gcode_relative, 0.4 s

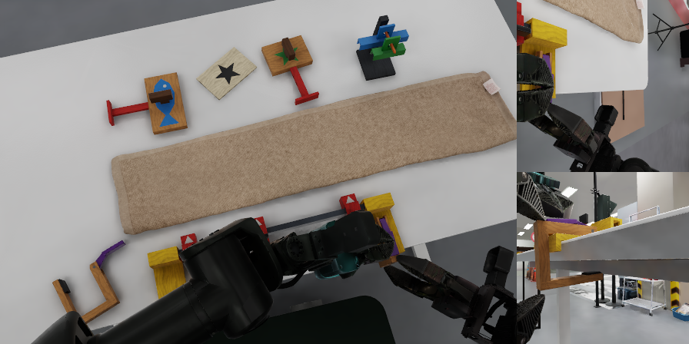R 258 -210 -18, 68 73 0, -2 2 -100, 88. L 278 -206 44, 2 -82 -57, -100 -2 0, 0. Camera 170 50 856, 33 -8 -94, -23 -97 0

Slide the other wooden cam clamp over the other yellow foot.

T1 G91 G1 X-14.5 Y-16.6 Z0.9 A0.1 B-0.1 C0.1 S94.5
T2 G91 G1 X-2.8 Y38.0 Z17.3 A-0.1 B-0.1 C6.4 S40.7
